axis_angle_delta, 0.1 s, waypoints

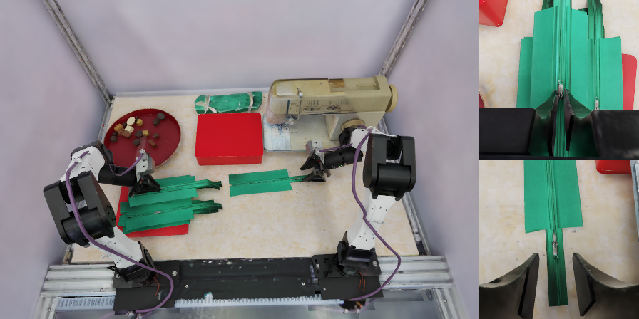R 309 -223 41, 0 88 -47, 100 0 -1, 41. L 255 277 101, 9 -82 -56, -99 -13 2, 8. Camera -168 6 954, 51 0 -86, -4 -100 -2

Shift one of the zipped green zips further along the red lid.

right position: 0.0 0.0 0.0; rotation: -0.07 -0.82 -0.56 0.1; gripper: 4.2
left position: -0.4 1.5 -2.7; rotation: 0.62 0.35 -0.70 1.0; gripper: 0.0
